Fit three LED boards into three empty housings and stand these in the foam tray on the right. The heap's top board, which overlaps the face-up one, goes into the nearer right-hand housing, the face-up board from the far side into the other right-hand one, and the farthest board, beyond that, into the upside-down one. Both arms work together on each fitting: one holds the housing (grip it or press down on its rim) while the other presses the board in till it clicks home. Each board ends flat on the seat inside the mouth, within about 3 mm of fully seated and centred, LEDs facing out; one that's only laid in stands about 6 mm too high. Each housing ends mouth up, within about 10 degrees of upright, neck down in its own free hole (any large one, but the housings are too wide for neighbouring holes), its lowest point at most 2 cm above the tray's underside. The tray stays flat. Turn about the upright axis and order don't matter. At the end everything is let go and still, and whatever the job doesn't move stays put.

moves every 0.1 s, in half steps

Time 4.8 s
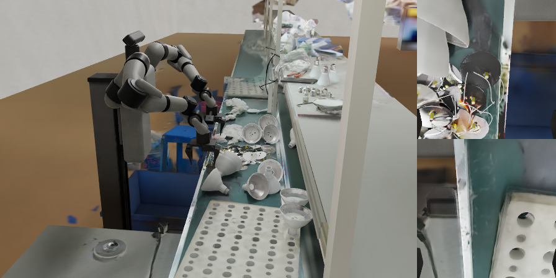C521 R497673645500600501599500489089e440586595 L506671732498600499401498510089e460585794

R505504530499494487460
R508510559499488475460
R503510557500488478460
R503514557501490480474
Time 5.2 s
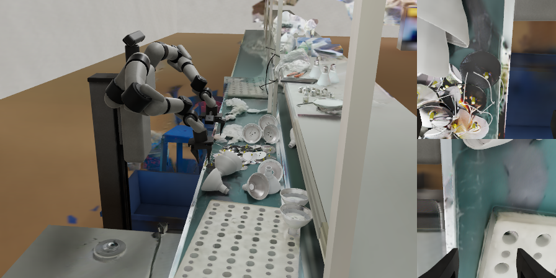C521 R499674653515599499599485495035e443590596 L506671732498600499401498510089e460585794

R512516560498488473490e540526519
R501516558501488480500e538518520
R508514555500490478500
R522516556499490468500
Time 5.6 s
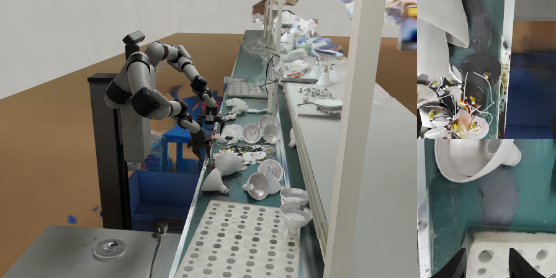C521 R501677664533594500594467502029e450596600 L506671732498600499401498510089e460585794

R502522555499490481500
R499524558500488483500
R512524553499490475500e539544534
R505528556501490480500
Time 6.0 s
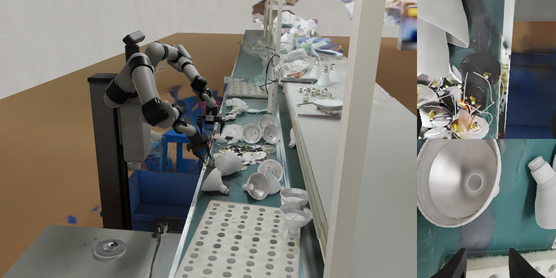C521 R502682674547588502588453510029e457605605 L506671732498600499401498510089e460585794

R500516532501494491500
R503512525501494491500
R503514525500496489500
R499520526498496490500
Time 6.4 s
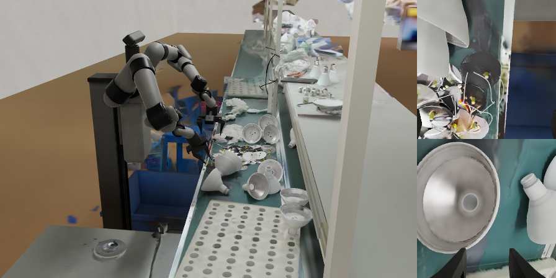C521 R503684680554584503584447513029e460611609 L506671732498600499401498510089e460585794

R499514526499496492500
R501512519500496494500
R502510516500496496500
R500510511500498496500
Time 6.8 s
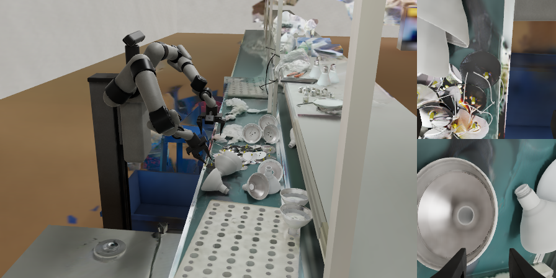C521 R503686683557582504581443515029e461614612 L506671732498600499401498510089e460585794

R498508511500498496500
R497510510e509504512
R500510511499498496500e511502511
R502508510
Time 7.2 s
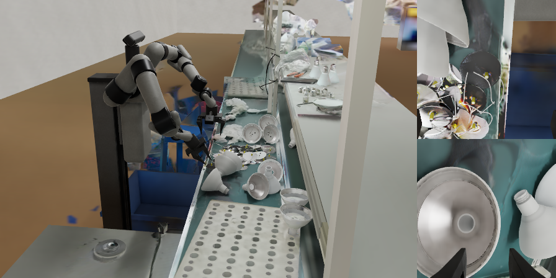C521 R503687685559581505579441516029e462616613 L506671732498600499401498510089e460585794

R502502506
hold
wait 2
R520518497499506498500 L525506516506506500500
R541532490499512498500 L551512532515514499500
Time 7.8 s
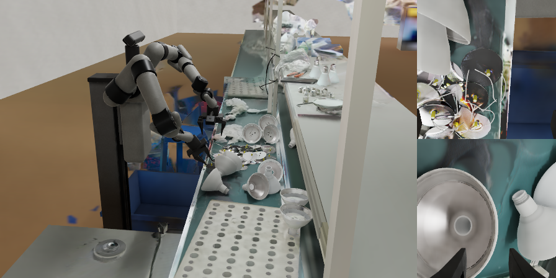C521 R506689684560580502579440515029e463617615 L508673735497600502401497512089e461585794

R532524494502508499500 L540508525512510498500
R522522502503504501500 L537508518510512498460
R525528503503504501500 L546516525513516501460
R528534500 L559520537517516500460e526500479
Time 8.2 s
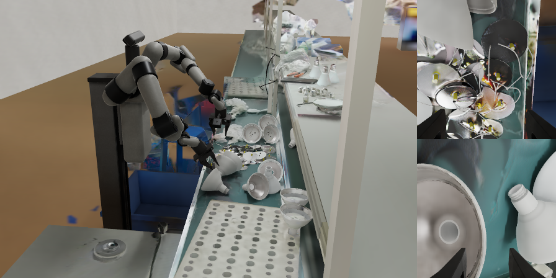C521 R512694683562579499578439511029e463621616 L518676741499599511402496521047e464586791

R520532507 L555518530516516498473e526500479
R511520506503500503471 L553518527516516498489
R505506507503500501471 L551520526515514499500
R500500506503500501485 L542524527513514501500
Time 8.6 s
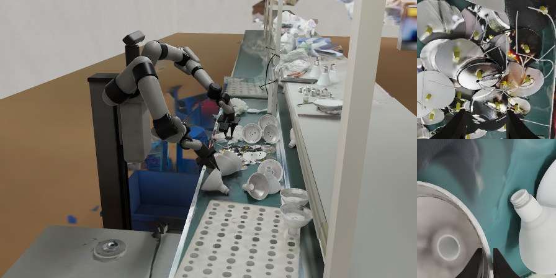C521 R514697683561579500579439511007e464622617 L529679748502598522405495530027e469587788

R497502503501500502493 L542526525513514501500
R498472501501500502493 L538526522513512499500
R499442498501500502493 L533526519511510500500
R505446496 L520518512507508502500
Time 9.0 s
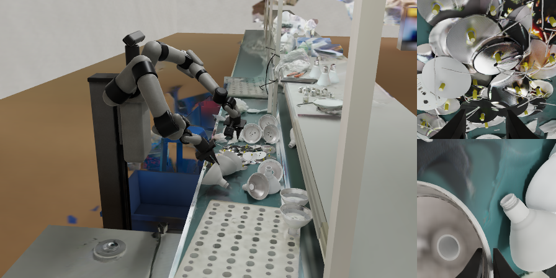C521 R514690686561579502578439510007e464619616 L537684753504595530407493536027e473590785

R504468460505506507493 L517518511505506502500
R499476436513510517493 L525518514506508500500
R502476439512510515493e467442448 L522516513506506500500
R505482434511510513493e465440454 L519516510506506500500
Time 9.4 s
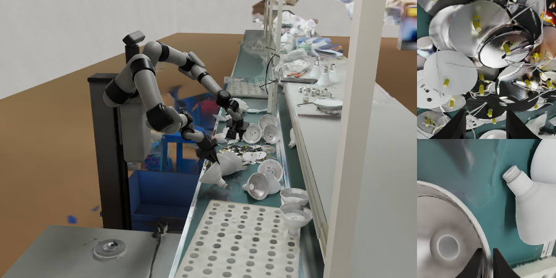C521 R513686675553585505585447501007e459610607 L541687756506594534409491540027e475593783

R503484430514510514493 L522516507506508500500
R507480422515512516493 L521518509506506500500
R504488415514512518493 L519516510504506500500
R499488421515512518493 L519516510504506500500
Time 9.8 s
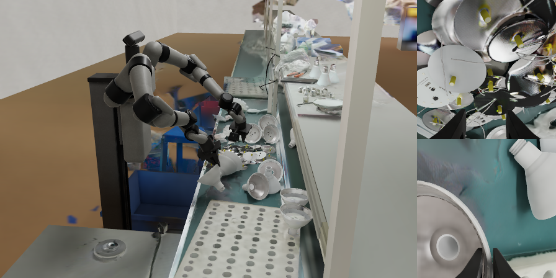C521 R514683662543589512590458490007e449599599 L545690758507593537410489543027e477595781

R501488420515512516493 L521514509506506500500
R500488423515512516493 L519516505504506500500
R501490420515512518493 L519516504504506500500
R501492418515512518493 L517514506504506500500
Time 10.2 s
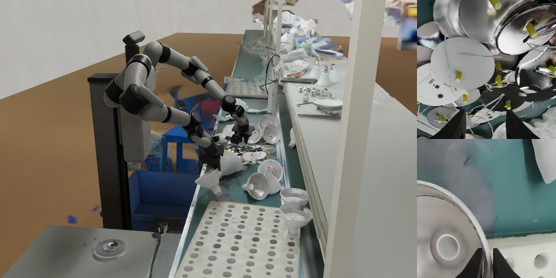C521 R514682648533592520593471479007e440590595 L548693761508591541412487546027e479597779

R501492420515512516493 L515514505504504499500
R499494421515512518493 L515514505504504499500
R500496423515512518493 L515514505504506499500
R500496423515512518493 L517512504
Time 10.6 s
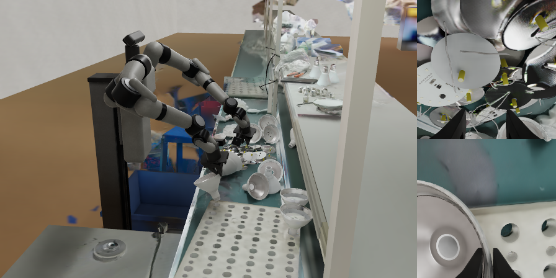C521 R515680633524593528594485469007e435585593 L551695762509590543413486547027e480599778

R497500426517512517493 L516510502502504499500
R498500428517512517493 L516512502502504499500
R497502426515512518493 L513512501502504499500
R500502427517512517493 L511512502502504499500
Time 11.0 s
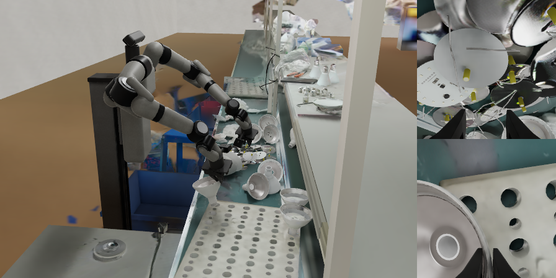C521 R515681618515592537592501460007e434584593 L553697764510589545414485549027e481601776

R499502430517512517493 L511510502502504499500
R499504432517510517493 L511508500502504499500
R500506434517510517493 L511508500
R501506442517510517493 L511508500501504497500
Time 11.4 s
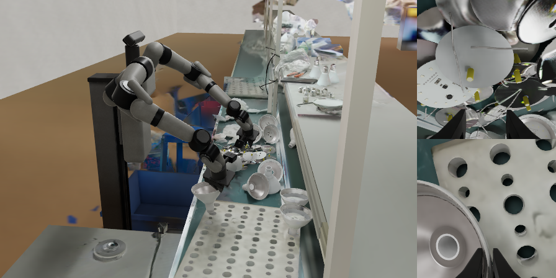C521 R514681602507589545587517453007e436587592 L555698765511588546415484550027e482602775

R499504470513504510493 L506506500
R502504478511504506493 L504506499
R504504477511504506493 L504506499
R504504471509504507493 L504504499
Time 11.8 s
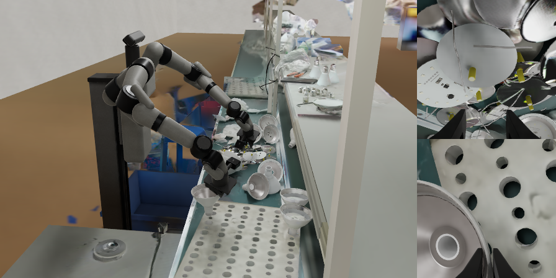C521 R514682595503586551583526451007e438591592 L555699765511588546415485550027e482603774

R500502478508502505493 L504504499500504500500
R503502486506502504493 L506502498
R502502489506502504493 L506502498
R503500490 L506502498
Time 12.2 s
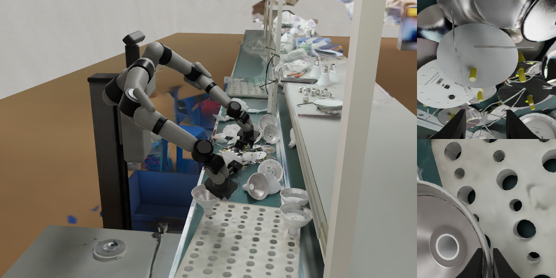C521 R514683592502584555581531450007e440594593 L556699765511588546415484551027e482603774

R501500491503500503493 L503502497
R501500491 L504502499
R502500493503500501493 L504502499
R502500493503502501493
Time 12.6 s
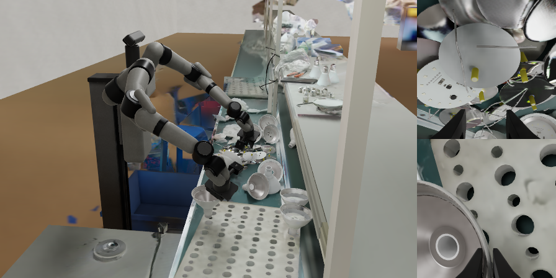C521 R514683590501583556580533450007e441595593 L556700765512588546416485551027e482603774

R502500493
hold
hold
hold
hold
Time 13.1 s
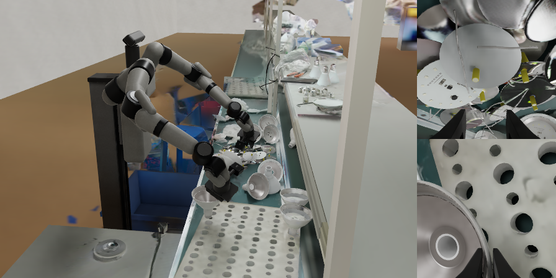C521 R514683589501583556580533450007e442595593 L556700765512588546416485551027e482604774

R503512501492498501493 L509522507499500503500
R503526503482500503493 L518546514495500504500
R504528505487500501493 L513552517495498504500
R502520506 L504548509
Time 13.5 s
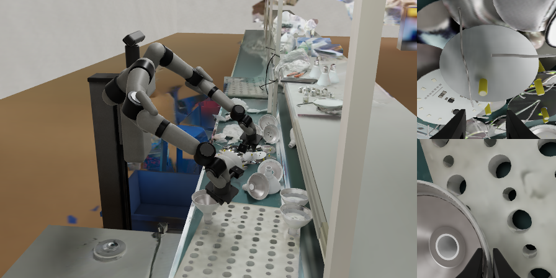C521 R515687590499586551580531449007e443596593 L560707769510589544415484551027e484609770

R501518497 L504536505
R500520496 L504528505
R503522501 L501522508
R504522500 L501520508
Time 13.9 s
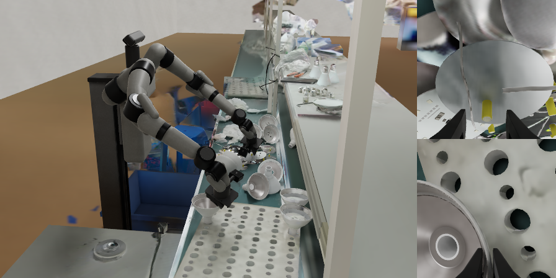C521 R514691590499586550580531448007e443598594 L561712770510589544416484551027e485613768

R504514499 L501512502498500501473
R502506499 L499506498498500501473
L499500498498500501487
R504498499
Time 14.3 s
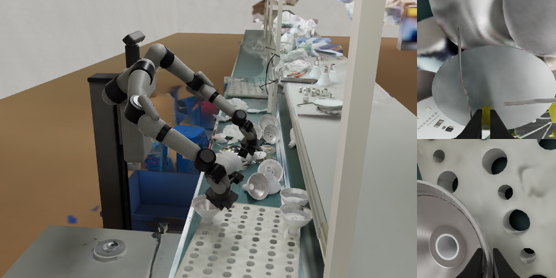C521 R514692590499586550580531448007e444600594 L561713771510590543416484552005e485614767

R504498499
R504500499
hold
hold
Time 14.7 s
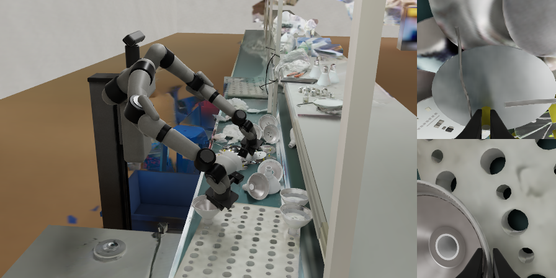C521 R515692590500587550580530448007e444600594 L561714770510590543416484552005e485613767

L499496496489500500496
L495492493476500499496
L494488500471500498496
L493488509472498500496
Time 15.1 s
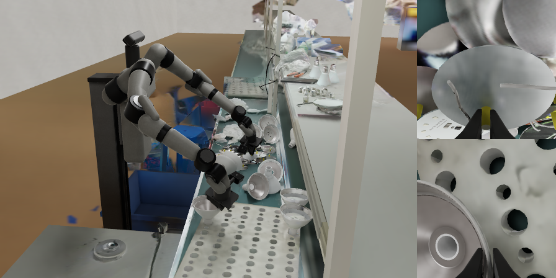C521 R515692589500587550580530448007e444600594 L560712769511595528416494554005e483611772

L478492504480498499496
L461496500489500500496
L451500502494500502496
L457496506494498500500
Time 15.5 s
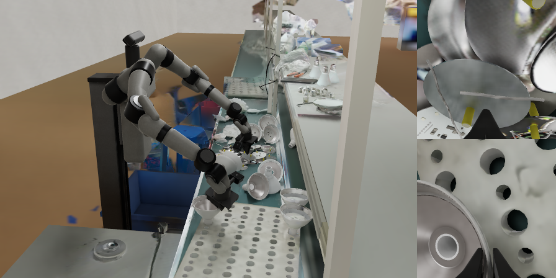C521 R515692590500587550580530448007e444600594 L553711767511598518417499555000e479608779

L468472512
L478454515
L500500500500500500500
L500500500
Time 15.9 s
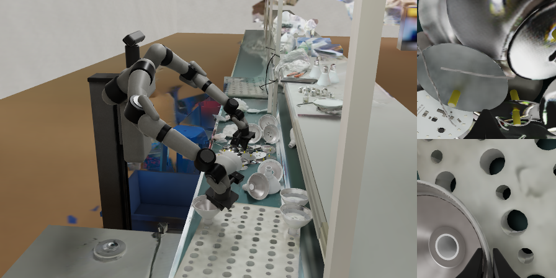C521 R515692590500587550580530448007e444600594 L551707768512598517416501554000e476604783

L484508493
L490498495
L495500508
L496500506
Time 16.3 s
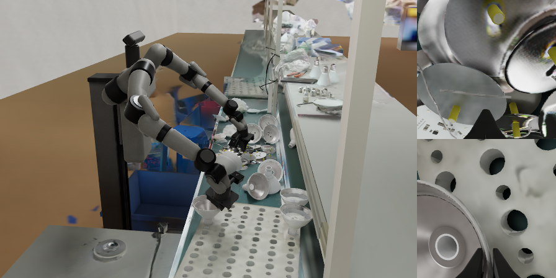C521 R515692590500587550580530448007e444600594 L549708766511598516417500556000e476604783

L496500506
L498500505
L498500505
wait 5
L516502502503500507514
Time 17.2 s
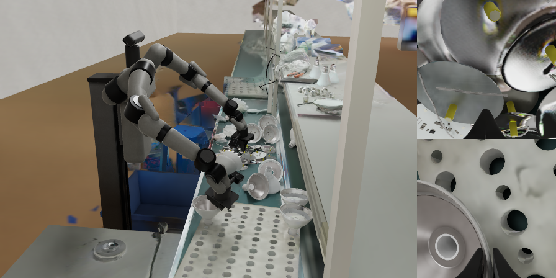C521 R515692590500587550580530448007e444600594 L549708768509598517416498555001e477604781

L534502504505498518509
L547502493505498519516
L540504480504502516509
L525508482503504514506
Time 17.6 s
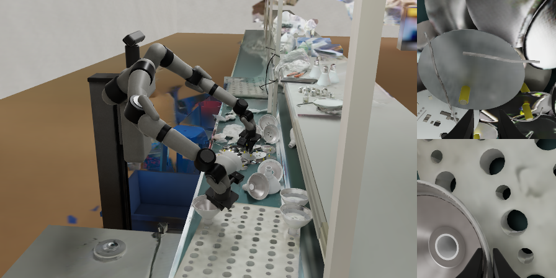C521 R515692590500587550580530448007e444600594 L557708770497598522416486552017e483609773

L513514491501504508500
L507520495
L500522496
L498518494
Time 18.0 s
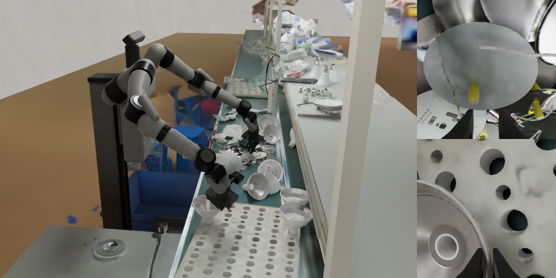C521 R515692590500587550580530448007e444600594 L558710770494597523416483552017e486611768

L500514494
L503512497
L501514497
L499518496
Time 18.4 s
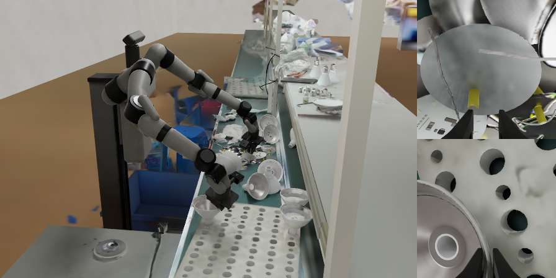C521 R515692590500587550580530448007e444600594 L558711771494597523416483552017e487612767

L498518494
L498512494
L498510494500502500483
L500508494500502500483
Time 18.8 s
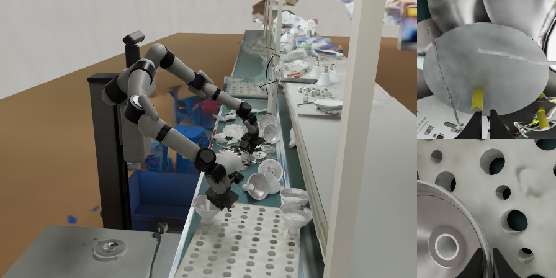C521 R515692590500587550580530448007e444600594 L558712770495597523417483552003e487613766

L498508494498502501495
L499506496
L499506496
L500504496
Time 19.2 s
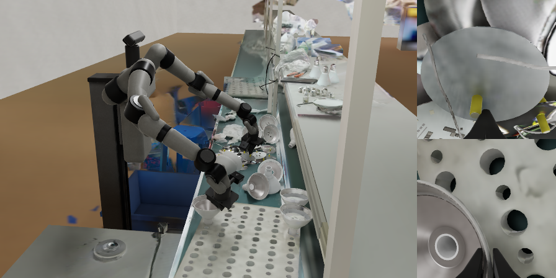C521 R515692590500587550580530448007e444600594 L558713770494597523417483553000e487614766

L500502496
hold
hold
hold
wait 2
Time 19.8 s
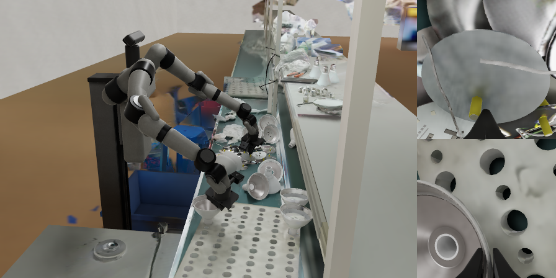C521 R515692590500587550580530448007e444600594 L558713770494597522417483553000e487614766

L501486497
L503472497
L502478495503498503514
L507482497506498504510
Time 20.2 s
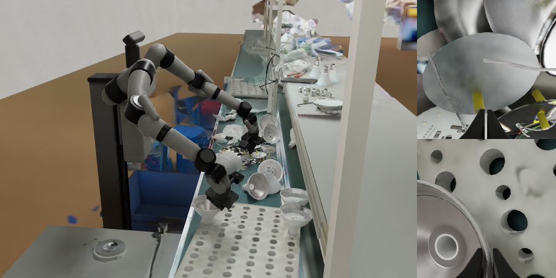C521 R515692590500587550580530448007e444600594 L558711768494597522417482554006e487612767

L503492492504498505508
L502494489504500505510
L502494493505500507510
L503494492505500507507
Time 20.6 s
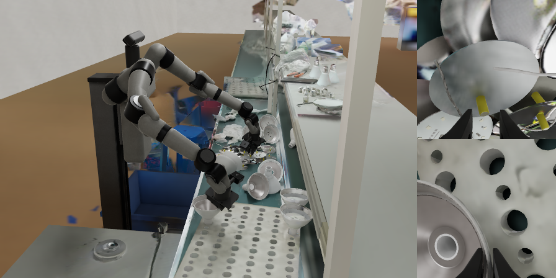C521 R515692590500587550580530448007e444600594 L558711767490597524418478553019e488613764

L503494492
L502494493
L500494500
L501494502
L503494501
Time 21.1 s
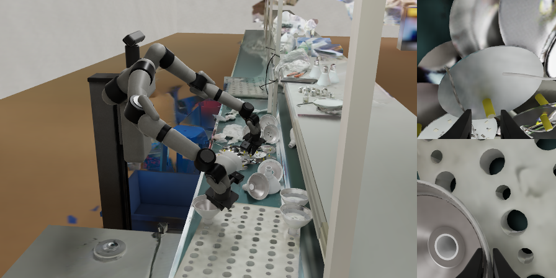C521 R515692590500587550580530448007e444600594 L558711765489596524418478553019e489613762

L501494504
L501496502
hold
hold
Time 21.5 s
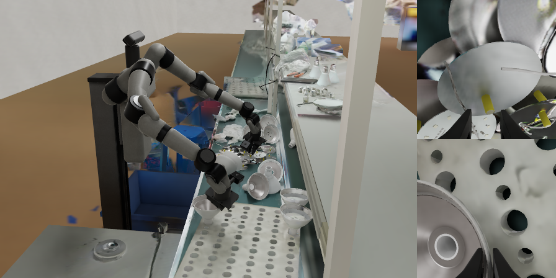C521 R515692590500587550580530448007e444600594 L559710766489596525418477553019e488613763

hold
L499500503492500495500
L499502503482498488500
L497504510478496483500
L496506517481496484500
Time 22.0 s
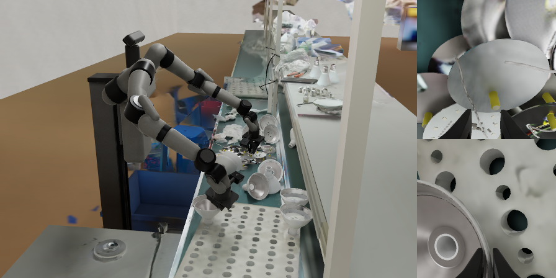C521 R515692590500587550580530448007e444600594 L559709765498599514417490555019e486611768

L492514512488498492500
L491518505
L497518497
L500518494
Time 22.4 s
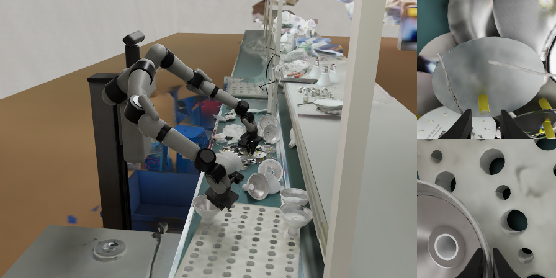C521 R515692590500587550580530448007e444600594 L558711767499599511416493554019e484612771

L500516496
L499516496
L500512496
L499508496499500498481
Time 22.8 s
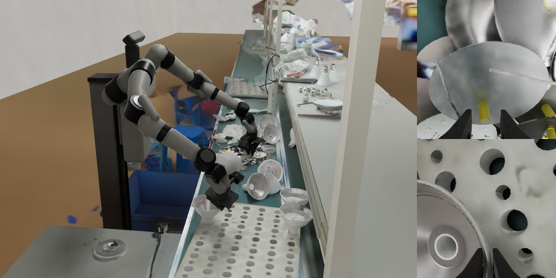C521 R515692590500587550580530448007e444600594 L558713767499599511416493554013e485613770

L500504496499500498481
L500504496497500499493
L500504500
L500506500
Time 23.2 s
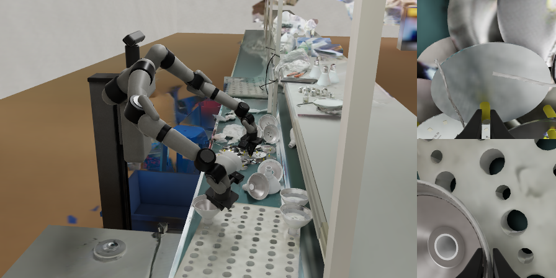C521 R515692590500587550580530448007e444600594 L558713767499599511416494554006e485613770

L499504498
L499504498
hold
hold
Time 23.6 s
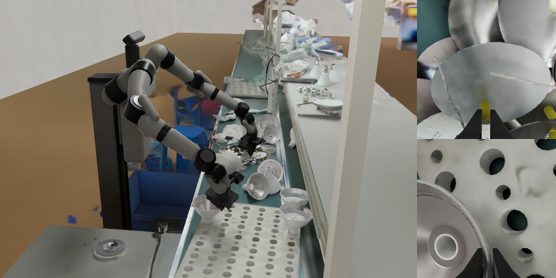C521 R515692590500587550580530448007e444600594 L558713767500599511416494554005e485613770

hold
hold
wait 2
L500494500507500495496
L499486503515500490496
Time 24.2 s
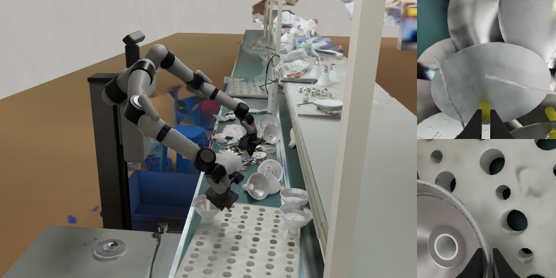C521 R515692590500587550580530448007e444600594 L558713767502599514416494554005e484613771

L500478504517500487496
L503474507517498487496
L501478525510498492496
L497482537
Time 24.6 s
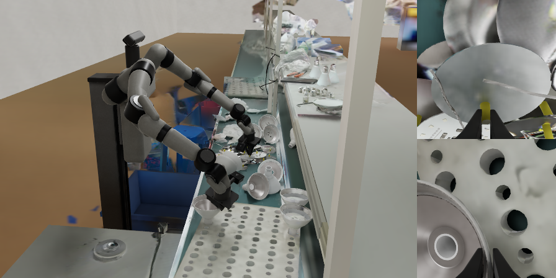C521 R515692590500587550580530448007e444600594 L557712767508597522416495554005e482610775

L495482549
L492482546
L490458523
L488432507
